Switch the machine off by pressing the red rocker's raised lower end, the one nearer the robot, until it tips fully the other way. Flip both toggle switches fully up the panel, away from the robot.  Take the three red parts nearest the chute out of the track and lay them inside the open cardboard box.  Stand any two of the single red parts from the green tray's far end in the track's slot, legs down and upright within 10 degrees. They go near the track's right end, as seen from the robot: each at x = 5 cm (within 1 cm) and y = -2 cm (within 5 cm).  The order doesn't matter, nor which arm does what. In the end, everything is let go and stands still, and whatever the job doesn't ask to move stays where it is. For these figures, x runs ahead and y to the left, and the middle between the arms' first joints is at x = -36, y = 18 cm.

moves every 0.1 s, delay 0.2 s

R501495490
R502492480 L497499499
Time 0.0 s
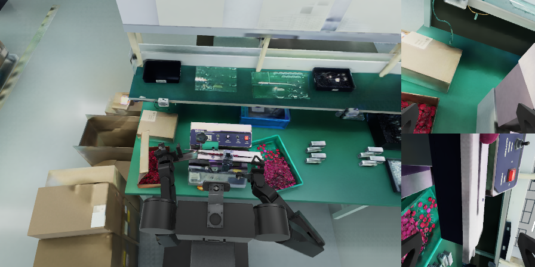C559 R575807390504537593502407537099e629791292 L460804412503535593595471508099e457818296

R502488473 L497499499
R503491470 L498499500
R501486484497504508460
R500483497496508516460
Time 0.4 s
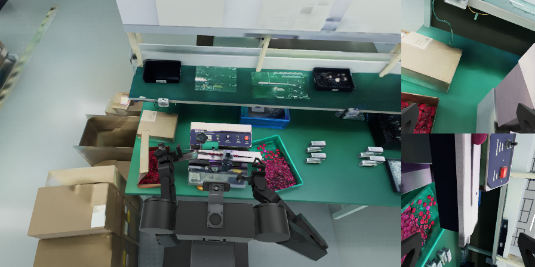C559 R575803384504536593502407536099e631789288 L460804412503535593595471508099e457818296

R501474508499512520460
R499471512498514524460
R498472517499515525460
R497476520500515524469
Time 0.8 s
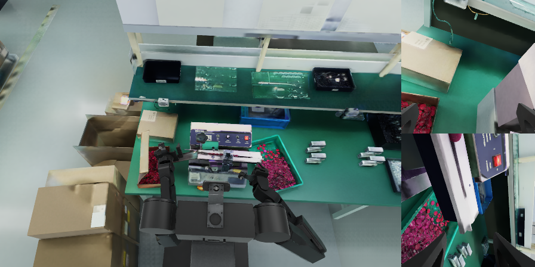C559 R576799381506543590524412541048e630790286 L460804412503535593595471508099e457818296

R494487524498514525489
R493493528497514525500
R495499531495515524500
R493501531494514525500
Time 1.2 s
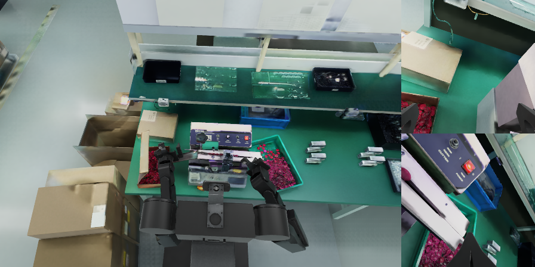C559 R574789388508547588561428533000e618801293 L460804412503535593595471508099e457818296

R493502531495514525500
R493502531495515525500
R491505531494514526500
R489504532494513526500
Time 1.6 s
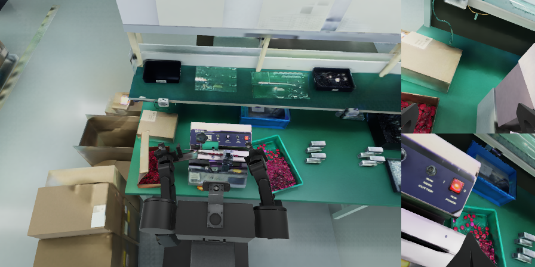C559 R571787401508555583590460518000e599810308 L460804412503535593595471508099e457818296

R489511532494511521500
R486516533496509517500
R490519524496506510500
R492516515496503506500
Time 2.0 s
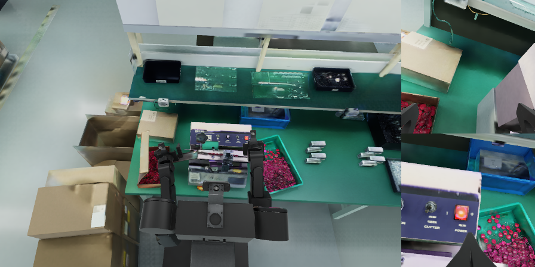C559 R568788413504560580600492501000e582813319 L460804412503535593595471508099e457818296

R498509507497501503500
R500505504e504499503
R500503502e504499502
R498504501
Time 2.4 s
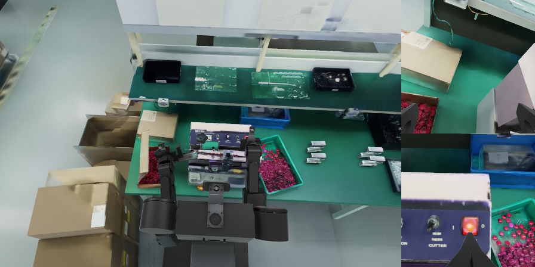C559 R566791419503562578600500497000e577813322 L460804412503535593595471508099e457818296

R499504501
R499504501
R499503501
hold
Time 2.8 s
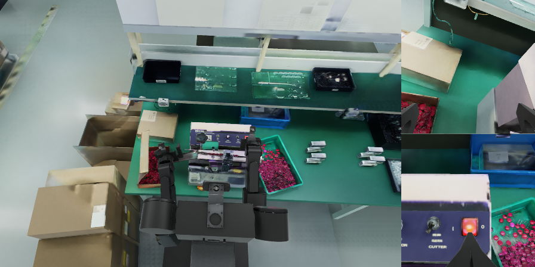C559 R566792419502563578600501497000e577813322 L460804412503535593595471508099e457818296

hold
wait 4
R500508502
R499516505
R500520503
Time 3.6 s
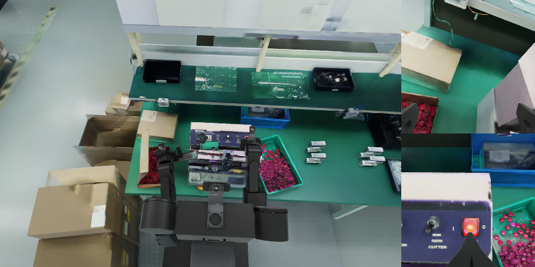C559 R566792419502563578600501497000e577813322 L460804412503535593595471508099e457818296

R500519500
R500518497
R500520495
R500520494
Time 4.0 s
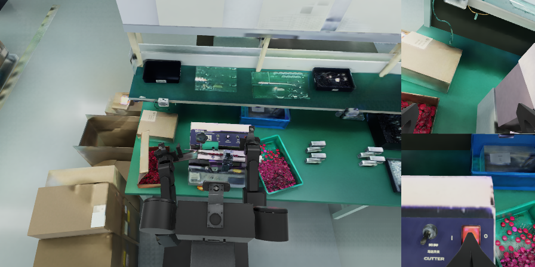C559 R566795422502561579600501497000e577813322 L460804412503535593595471508099e457818296

R500518495e507502490
R500516495e507501492
R499516495497500498500
R499516495497500500500
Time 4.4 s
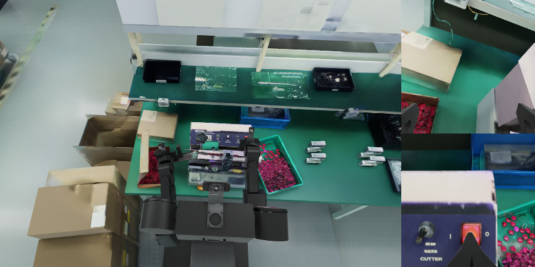C559 R566798422502560580600502497000e578814320 L460804412503535593595471508099e457818296

R499516495496500500500
R500509491496500500500
R500501487496500500500
R500489484
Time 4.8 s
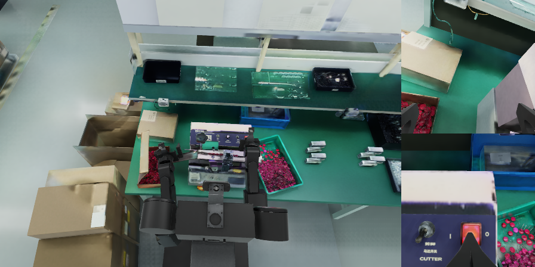C559 R566798422502560580600501497000e579814320 L460804412503535593595471508099e457818296

R500477483
R500481489
R500490495503501500500
R501499497
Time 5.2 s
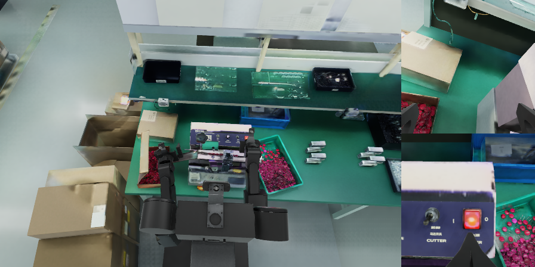C559 R565795417501564577600501498000e579814320 L460804412503535593595471508099e457818296

R500500497
R500499497
R500499497
R500498498
hold
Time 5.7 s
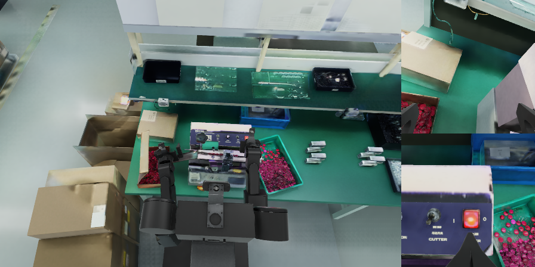C559 R565794417502563578600501497000e579814320 L460804412503535593595471508099e457818296

hold
R500502499
R500502499
R500502499
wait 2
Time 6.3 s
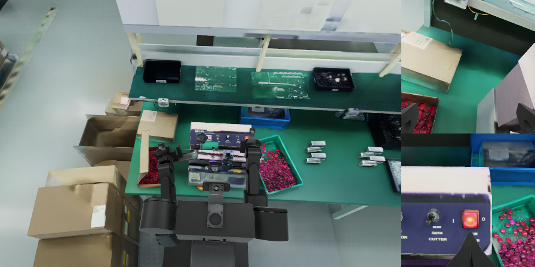C559 R565793416502563578600500497000e579814320 L460804412503535593595471508099e457818296

hold
R500504508
R500506515
R500507514
R500507512
R500504511
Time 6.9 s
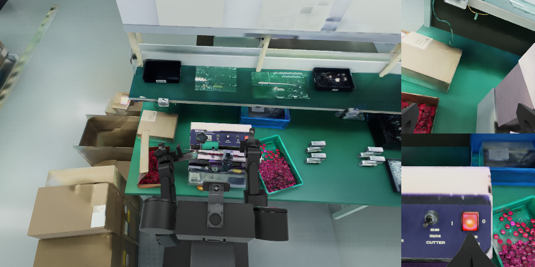C559 R566795418503563578600500497000e579814320 L460804412503535593595471508099e457818296

R500506509
R500507507
R500505505
R500506503
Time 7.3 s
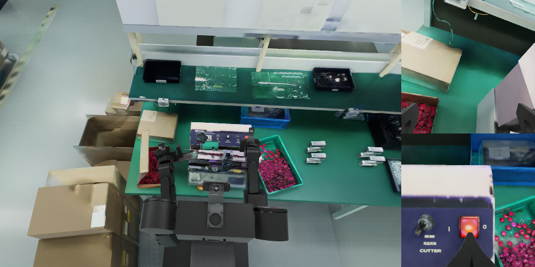C559 R566798420503563578600500496000e579814320 L460804412503535593595471508099e457818296

R500507503e505499500
R499507503e506499501
R498509502
R500511501
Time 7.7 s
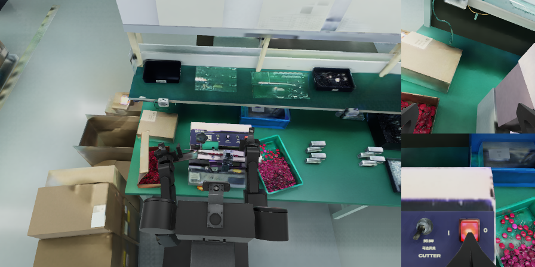C559 R566798421503562579600501496000e579814320 L460804412503535593595471508099e457818296

R501511501
R500511500
R501510501
R501510501
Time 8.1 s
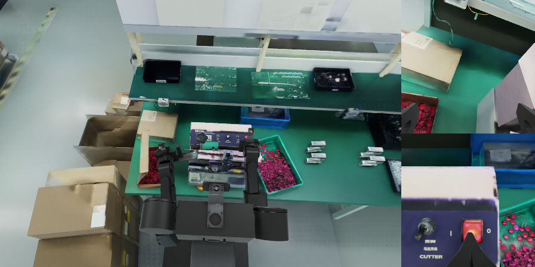C559 R565799421503561579600501496000e579814320 L460804412503535593595471508099e457818296

R501510501
R501510501
R500510501
R501510501
R501510501
R501509501
R500510501
R501510501
R501510501
R501510501
R501510501
R501510501
R501503498
R501496496
R501486491
R500476487
R517480489501499500525
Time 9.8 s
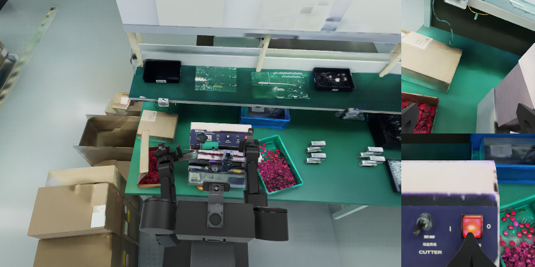C559 R565800420503563578600501496000e580814320 L460804412503535593595471508099e457818296

R534490492498500499525
R556498492495503498519
R561498491495502500500
R563498490494503499500
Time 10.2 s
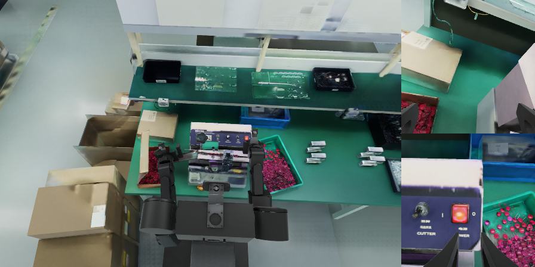C559 R569795415501565576600500499022e584813319 L460804412503535593595471508099e457818296

R565500490493503499500
R558513496492503500500e550479488
R558527500490504499500e548477488
R543547506486502498500
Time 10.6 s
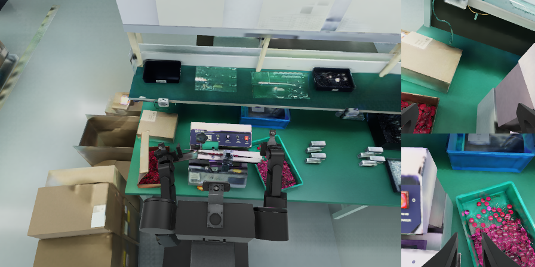C559 R593794410500572570600502498024e602808314 L460804412503535593595471508099e457818296

R525556514486502501500
R512561518487502502500
R509559520488502502500e504492518
R507555523489501502500e503490525
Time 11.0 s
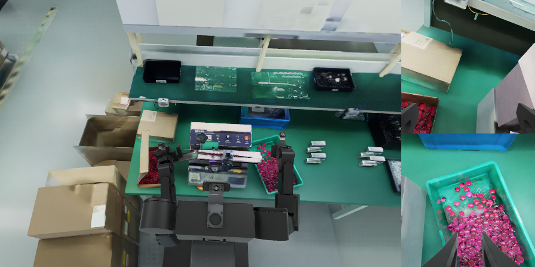C559 R609811412504582557600499495024e613802312 L460804412503535593595471508099e457818296

R508555521488501501500
R512555518489503501500
R506556517491502501500
R500551513492501501500
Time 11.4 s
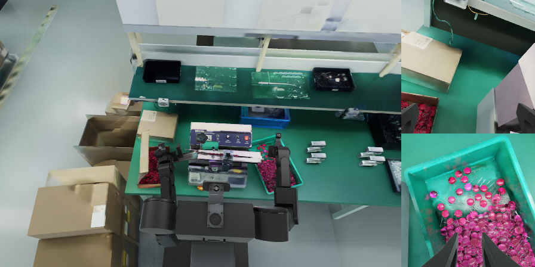C559 R611833419503589546600500494024e613800319 L460804412503535593595471508099e457818296

R495545509493501501500
R497529507496501501500
R498517506497501501500
R499506506
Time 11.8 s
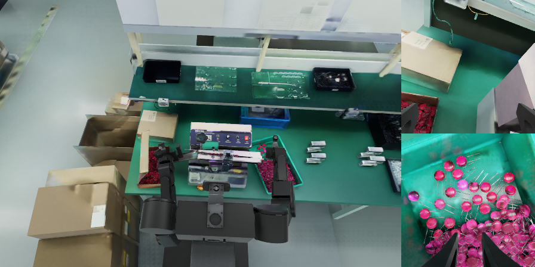C559 R612851423504592539600499493024e611799326 L460804412503535593595471508099e457818296

R498499507
R497497506
R498497506
R498497506
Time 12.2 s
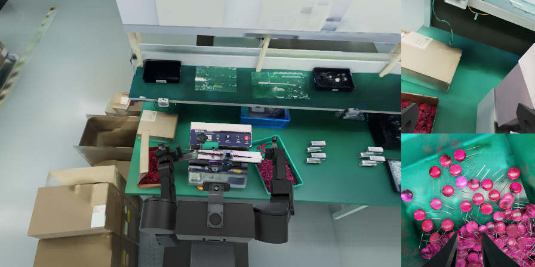C559 R612855423504593537600499492024e610799328 L460804412503535593595471508099e457818296

R498497506
R498498504
R498500502
hold
hold
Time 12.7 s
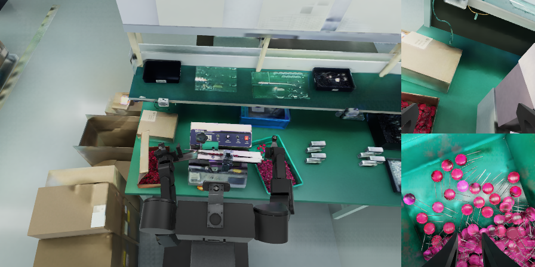C559 R612854425504593537600500492024e610798329 L460804412503535593595471508099e457818296

hold
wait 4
R499513508
R498525517
R498533513
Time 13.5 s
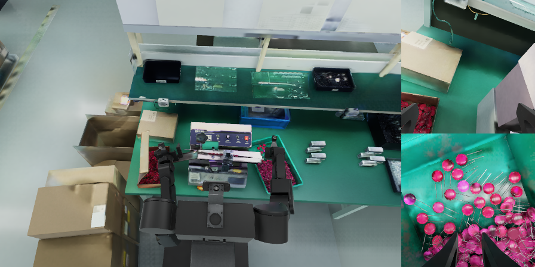C559 R612854425503593537600500492024e609798329 L460804412503535593595471508099e457818296

R499535505497500501500
R503531496497501500500
R505523492496502500500
R502511495
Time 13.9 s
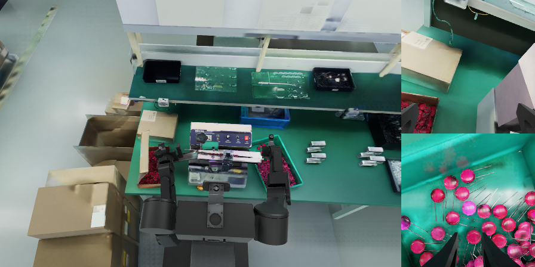C559 R611864432502592540600500493024e606795339 L460804412503535593595471508099e457818296

R501503499
hold
hold
hold
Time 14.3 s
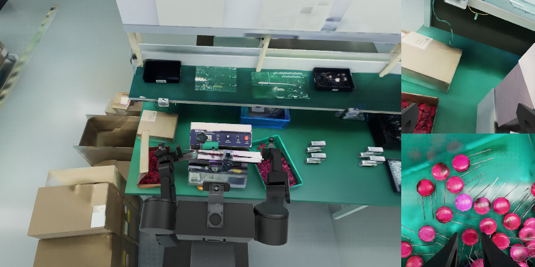C559 R612869431503593537600500492024e605794341 L460804412503535593595471508099e457818296

hold
R500503500
R500506501
R500508500
R500509499
R500509497
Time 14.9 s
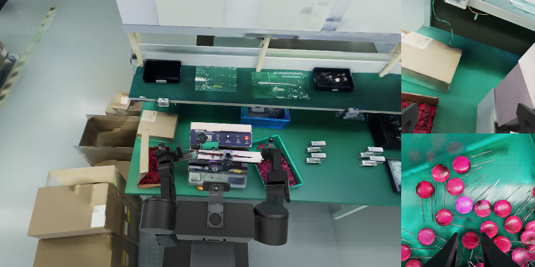C559 R612870431503592538600500492024e605794342 L460804412503535593595471508099e457818296

R500508495
R500506495
R500505495
R500505495499500500495
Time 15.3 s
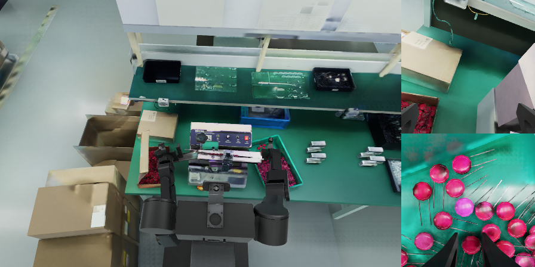C559 R611871432503592538600500492024e605793343 L460804412503535593595471508099e457818296

R500506495499500499495
R500505495499500500494
R499505495499499500494
R500504496499500500495
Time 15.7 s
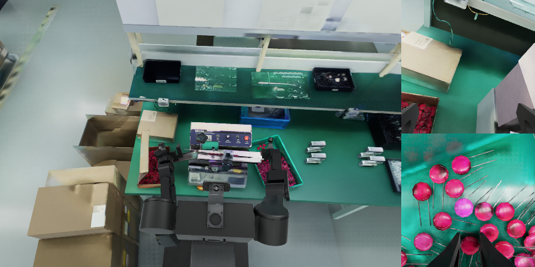C559 R612871432503592539600500492019e605793343 L460804412503535593595471508099e457818296

R500502497499500500494
R500502498499500500507
R500502499
R500502498
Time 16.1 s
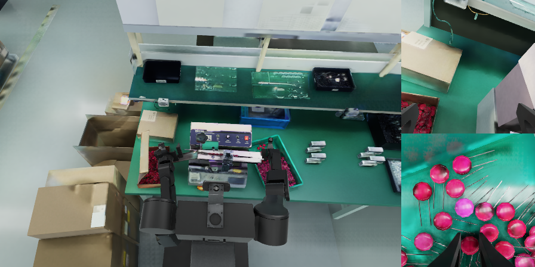C559 R611871432503592539600500492018e605793343 L460804412503535593595471508099e457818296

R500502498
R500502498
R500502498
R500502498
R500501499
R500501499
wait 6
R501497503
R502493507
R504489510
R504484512
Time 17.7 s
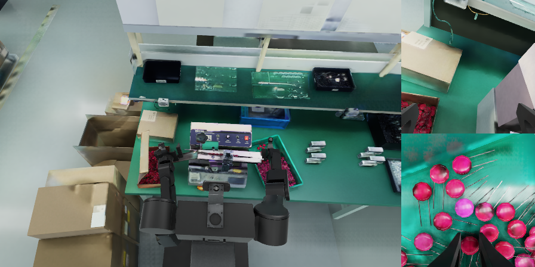C559 R612871432503593538600500492018e604793344 L460804412503535593595471508099e457818296

R504471507
R503456505504500499500
R500444497511499499500
R506440484513499498500
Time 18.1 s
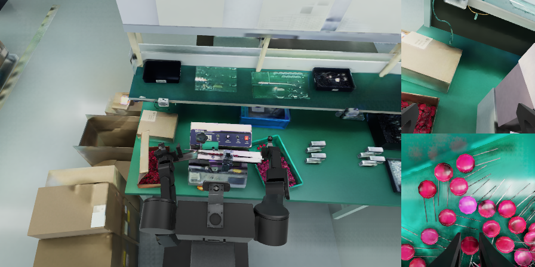C559 R610868431502594533600500493018e605793342 L460804412503535593595471508099e457818296

R506433482517498497500
R502425487522497497500
R500420489526497496500
R501422487527497494500
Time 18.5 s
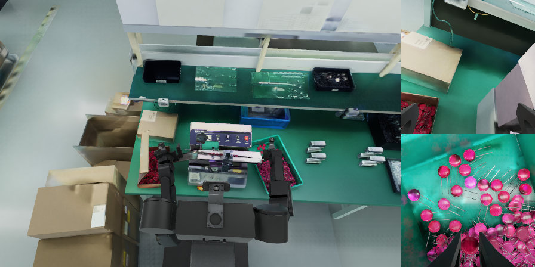C559 R609853423504591542600499494018e609801324 L460804412503535593595471508099e457818296

R501425485527496494500
R501425484526496494500
R501425483526497493500
R500426482527497493500
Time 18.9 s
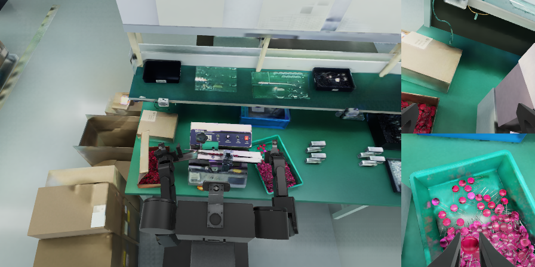C559 R607831415506574567600495497018e612804306 L460804412503535593595471508099e457818296

R491431481529496493500
R487434481530497492500e492505465
R476443481529496493500e484508469
R470447483530496495500
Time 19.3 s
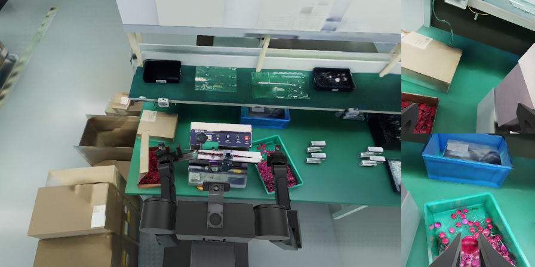C559 R605810409509546588599485498017e612805292 L460804412503535593595471508099e457818296

R459459484526496496500
R453467485524497495500
R442479489517495498500
R442490491511496499500
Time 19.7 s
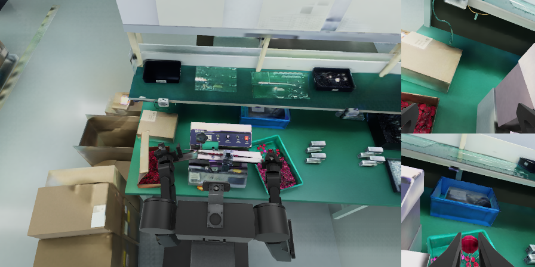C559 R594795404509510599597475493017e603809282 L460804412503535593595471508099e457818296

R453491495509498499500
R461496496505498501500
R477497497503499500500
R487499498
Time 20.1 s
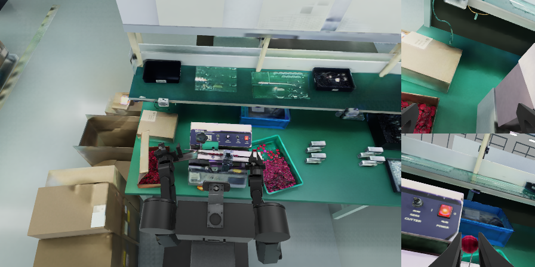C559 R572793402505496600596474494017e590814282 L460804412503535593595471508099e457818296

R496496498
R500493498
R502491498
R503491498
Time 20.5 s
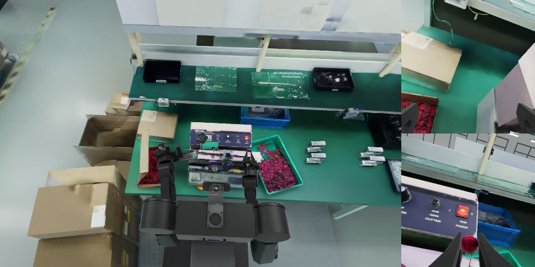C559 R567795402505496600596474494017e585815282 L460804412503535593595471508099e457818296

R503491498
R503491498
R503492498
R502493499
R502494499
R502496500
R501498500
hold
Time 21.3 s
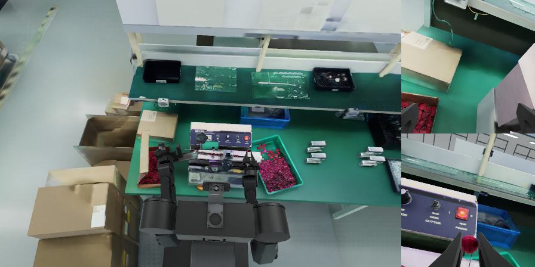C559 R567794402505494600596474494017e585815282 L460804412503535593595471508099e457818296

hold
R501502498500500502507
R502505496500501504500
R501509496500501503500
R501511499
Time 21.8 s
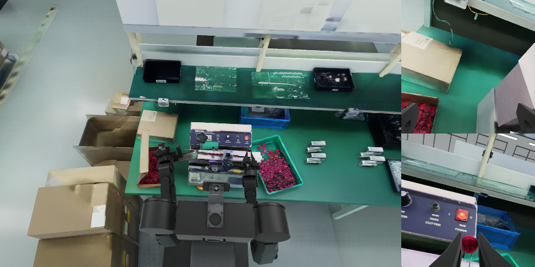C559 R567794401505493600597475494016e585815281 L460804412503535593595471508099e457818296

R501513501497501501500
R501516501495501501500
R500513499490502500500
R500512498484504500500
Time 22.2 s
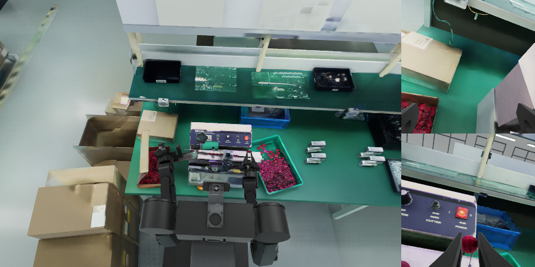C559 R567795400505492600597476493016e584815280 L460804412503535593595471508099e457818296

R499502497485504500500
R497493497487504501500
R498492498487504500500
R500500500500500500500
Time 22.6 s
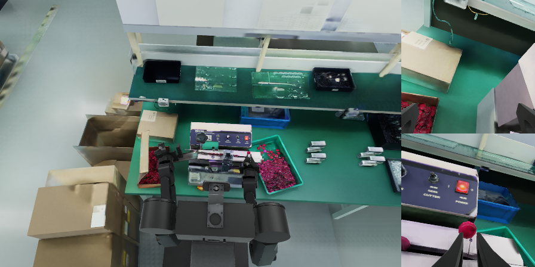C559 R568801399510514598597475493013e583815280 L460804412503535593595471508099e457818296

R500500500500500500500
R501514497491502500500
R499504500
hold
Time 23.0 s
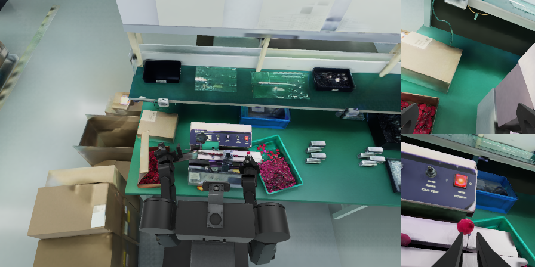C559 R568801397514525596596474493013e582816281 L460804412503535593595471508099e457818296

R499502501
R498500501492500499516
R497498502484500498516
R496485507483500497510
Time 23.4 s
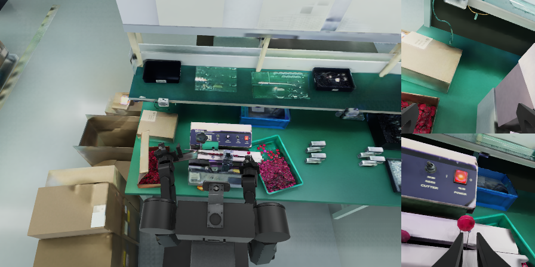C559 R568803397515530594596474493016e582816283 L460804412503535593595471508099e457818296

R495481509481500497500
R494479509482499497500
R493479510484499498500
R494484508487499498500
